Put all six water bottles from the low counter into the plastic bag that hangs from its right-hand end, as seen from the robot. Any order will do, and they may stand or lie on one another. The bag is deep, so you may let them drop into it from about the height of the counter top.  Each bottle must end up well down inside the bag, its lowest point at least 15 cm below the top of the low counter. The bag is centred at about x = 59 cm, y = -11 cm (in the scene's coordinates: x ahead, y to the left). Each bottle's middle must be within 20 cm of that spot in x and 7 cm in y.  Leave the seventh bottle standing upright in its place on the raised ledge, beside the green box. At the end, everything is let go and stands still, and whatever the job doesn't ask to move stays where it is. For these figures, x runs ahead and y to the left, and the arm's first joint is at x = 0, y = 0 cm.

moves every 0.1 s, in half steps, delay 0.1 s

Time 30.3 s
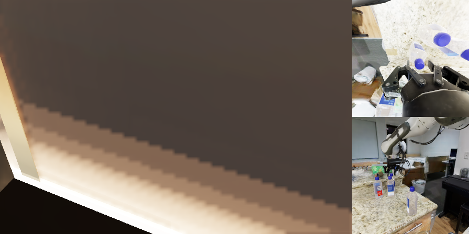C542 R444669499482598509458501409064e567573463

hold
R502502500499500504460
R504502499499500504460
R506500499500500502460
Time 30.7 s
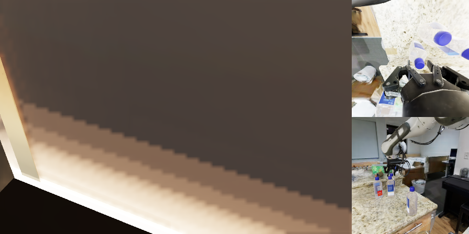C542 R443669499480598510458501409050e567573463

R507496497498500502460
R507494497498500500460
R509500496498498498467
R510508494498498498470
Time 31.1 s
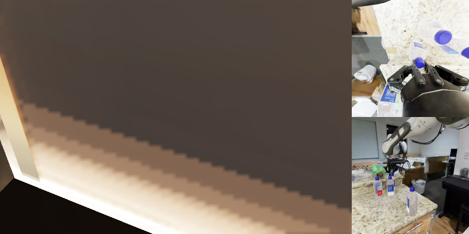C542 R443668500479597510458500409030e567572463

R505502495498498498470
R503502495498498498470
R503502495
R503502495
R503502495
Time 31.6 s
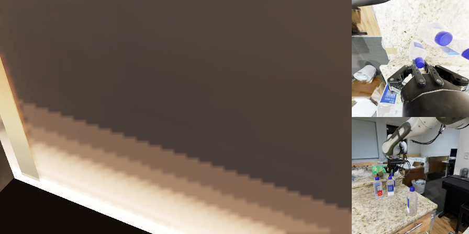C542 R443668500479597510459500409030e568572463

R503502495
R503486497
R503468497
R500450500
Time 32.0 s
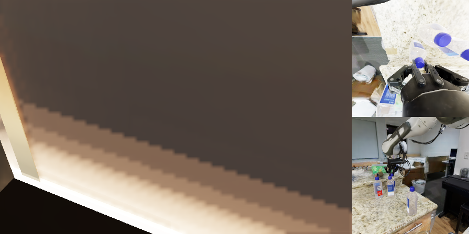C542 R444668499481598509459500409030e568572463

R495434503
R490440506
R488454508
R486470507
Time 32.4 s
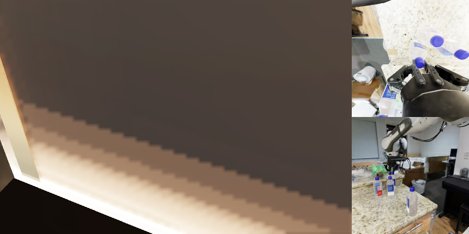C542 R446662498482598508459500409030e570570462

R484482509
R486488509
R488492508
R490496506
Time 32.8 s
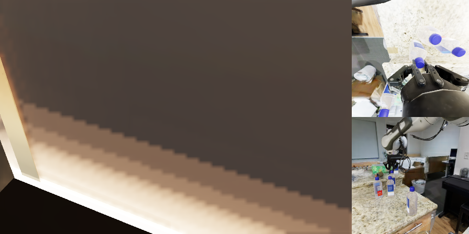C542 R445660499480598509459500409030e570570462

R493500505
R495504503
R495506503
R498506502
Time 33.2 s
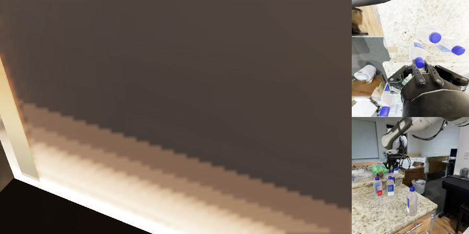C542 R444659499480598509459500409030e570570462

R498504502
hold
hold
hold
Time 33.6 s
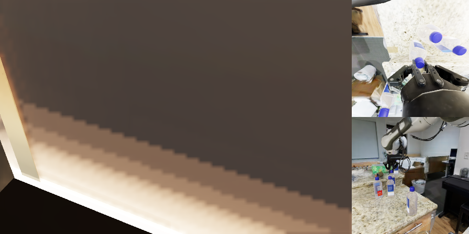C542 R444660499480598509459500409030e570570463

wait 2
R513500513
R527500525
R547500544
R565500556
R580498561
R587494561
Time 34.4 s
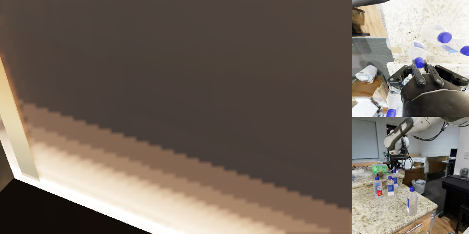C542 R449661508482598510458501409030e572569465

R590490555
R591490550
R592492548
R590494547
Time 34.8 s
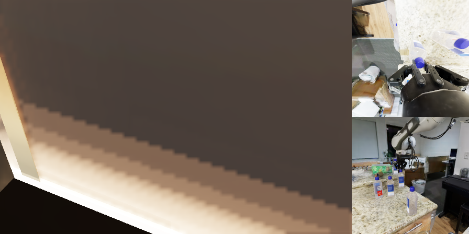C542 R459661519482598510458502409030e577566467

R590494547
R588494547
R588494547
R588494547
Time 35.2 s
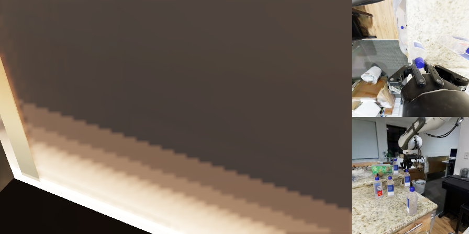C542 R470661529482598510459502409030e582563468

R585494548
R585494548499500506490
R582504545499500506490
R580512543
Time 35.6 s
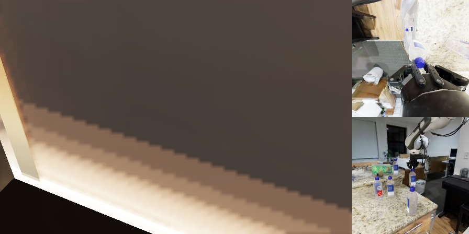C542 R481661539482598509458501409030e587561470

R562540526
R545558510
R528550496
R514552491
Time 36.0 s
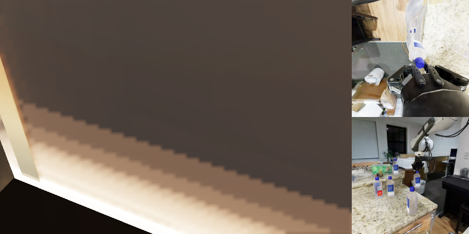C542 R488667543482598509458501409030e588560471

R506548491
R504548493
R502544492
R500532492
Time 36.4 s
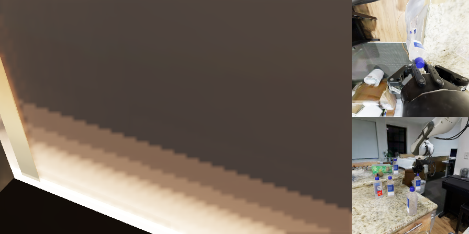C542 R489674543482598509458501409030e587561472

R500526492
R500522490
R500520490
R500522490
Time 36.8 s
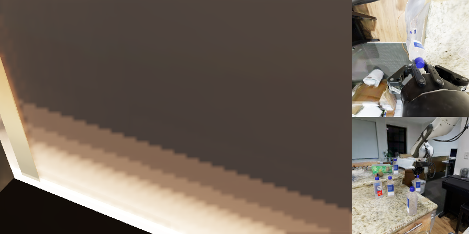C542 R489677543482598509458501409030e585562473

R500522490
R500522492
R500516492501500504535
R502510492501500504535
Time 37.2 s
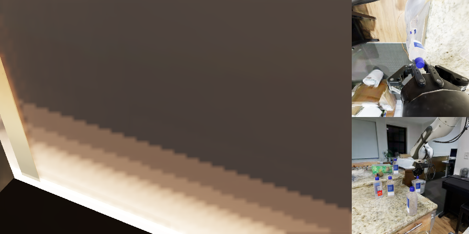C542 R489680543482598509458501409030e584563473

R502506492501500504535
R502504490501500504526
R502504490499500504516
R502504490499500504506
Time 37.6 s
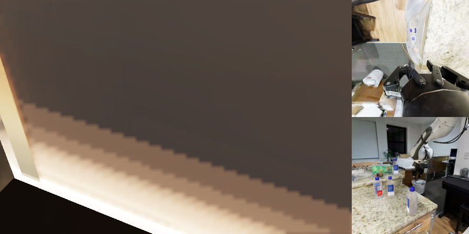C542 R488680543481598509458501409065e584563473

R504502491
R504500493
R503496495
R503494497
